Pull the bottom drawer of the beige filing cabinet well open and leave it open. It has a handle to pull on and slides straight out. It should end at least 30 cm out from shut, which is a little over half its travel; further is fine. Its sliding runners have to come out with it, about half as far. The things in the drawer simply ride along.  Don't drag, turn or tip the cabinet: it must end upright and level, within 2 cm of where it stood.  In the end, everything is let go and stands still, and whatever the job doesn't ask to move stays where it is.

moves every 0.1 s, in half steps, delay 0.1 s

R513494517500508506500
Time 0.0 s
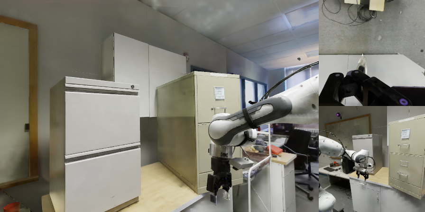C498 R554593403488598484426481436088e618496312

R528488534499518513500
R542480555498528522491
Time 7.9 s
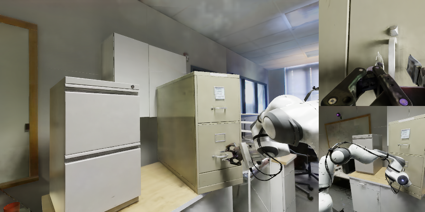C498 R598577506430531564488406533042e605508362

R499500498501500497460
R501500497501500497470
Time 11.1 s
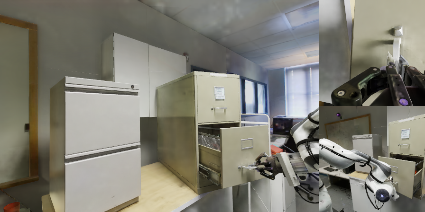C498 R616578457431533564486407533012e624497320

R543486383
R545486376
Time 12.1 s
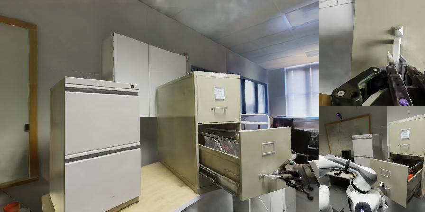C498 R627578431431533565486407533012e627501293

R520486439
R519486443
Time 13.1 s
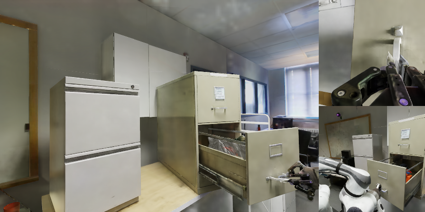C498 R629578424431533565486406532012e625503286

R509486467
R509486467
R509486467
R509486467
R512486463500498504540
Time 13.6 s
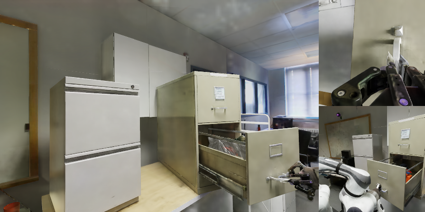C498 R629578424431533565486406532012e625503286

R514486463500498504540
R525480452500498504540
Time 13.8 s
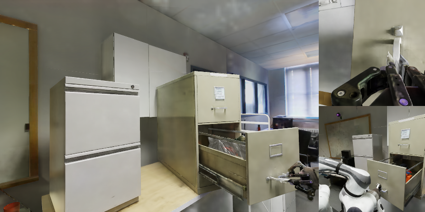C498 R630578424432533565486406532017e625503286

R523474448500498506540
R514476454500496506540
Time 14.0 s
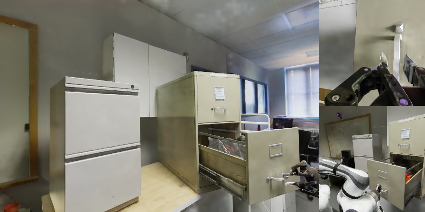C498 R633578422433533566486406532037e624504285

R511478455498494507540
R506480459498494505536
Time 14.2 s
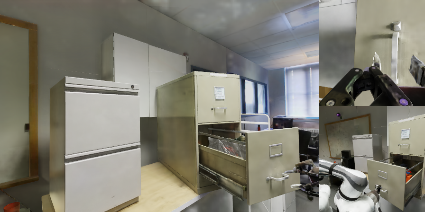C498 R635576420433532567486406532056e623504283

R505484462498494505527
R504484464498494505517
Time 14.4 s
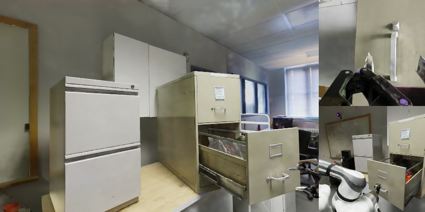C498 R637576418433532567487406531076e623505282

R504484464496494506507
R504486464496492506500
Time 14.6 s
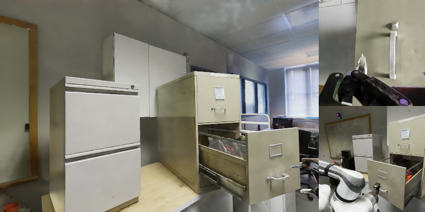C498 R638575417433532567487406531088e622505281

R504486464496492506500
R501488468498494505500
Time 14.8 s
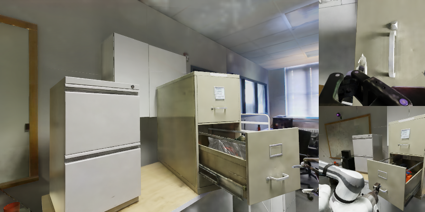C498 R639574416433532567487406531088e622505280

R496490472497494503500
R491492476497494503500
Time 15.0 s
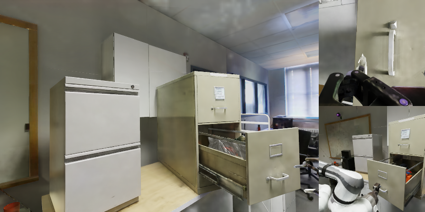C498 R640574415433532567487406531088e622505280

R489492476497494503500
R489492476496494506500
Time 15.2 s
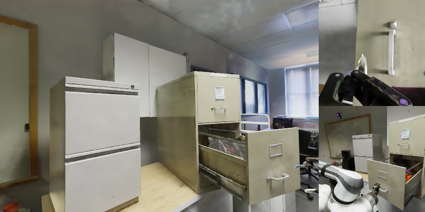C498 R640574415433532567487406531088e622505280

R489492476496494506500
R490492480497494503500
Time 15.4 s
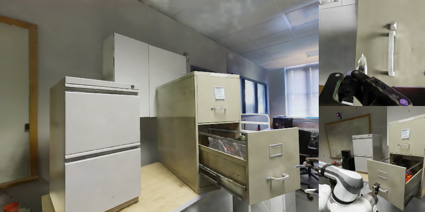C498 R639574414432532566487406532088e622506280

R495494487
R497496493
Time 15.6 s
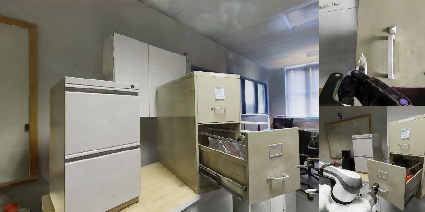C498 R639573413431532565487406532088e622506279

hold
hold
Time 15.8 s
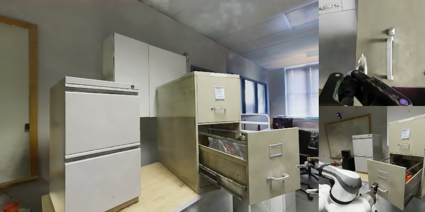C498 R638573412430531564488406532088e621506278

hold
hold
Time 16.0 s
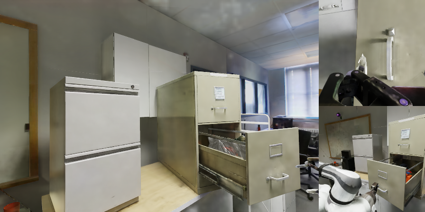C498 R638573412430531564488406532088e621506278

hold
hold
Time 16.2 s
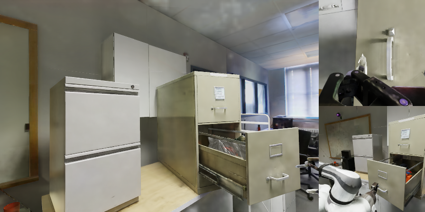C498 R638573412430531564488406532088e621506278

hold
hold
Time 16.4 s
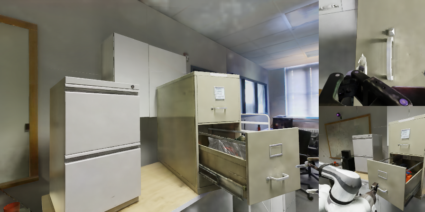C498 R638573412430531564488406532088e621506278

hold
hold
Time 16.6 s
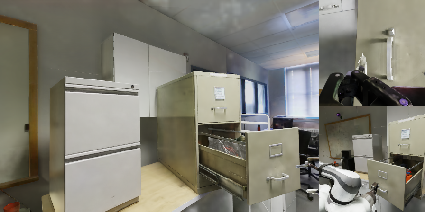C498 R638573412430531564488406532088e621506278

hold
hold
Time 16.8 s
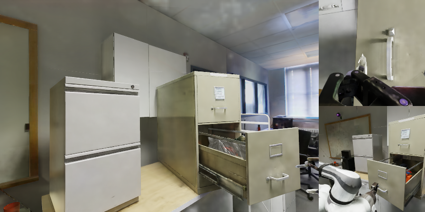C498 R638573412430531564488406532088e621506278

hold
hold
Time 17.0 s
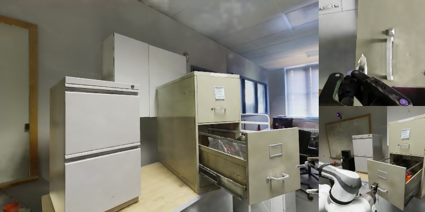C498 R638573412430531564488406532088e621506278

hold
hold
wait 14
done
